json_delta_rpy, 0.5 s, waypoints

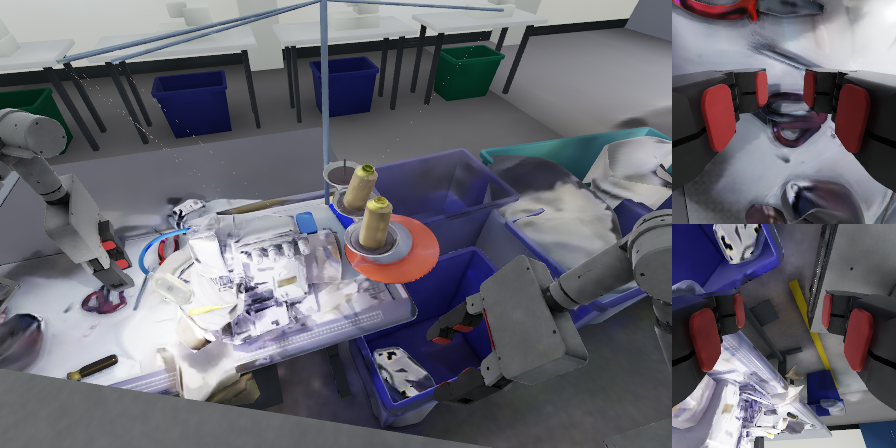R 432 -180 86, -2 37 -93, -100 -4 1, 106. L 566 644 59, 5 2 -100, -84 -54 -5, 52. Base. Head 8 45. Camera 134 7 774, 70 9 -71, 14 -99 1

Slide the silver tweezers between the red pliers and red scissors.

{"right": {"position": {"x": 0.0, "y": 0.1, "z": 0.1}}, "left": {"position": {"x": 7.3, "y": -12.5, "z": -16.5}, "rotation": {"roll": -0.5, "pitch": 0.3, "yaw": -0.2}, "grip": 0.00}, "head": {"pan": -0.1, "tilt": 0.0}}
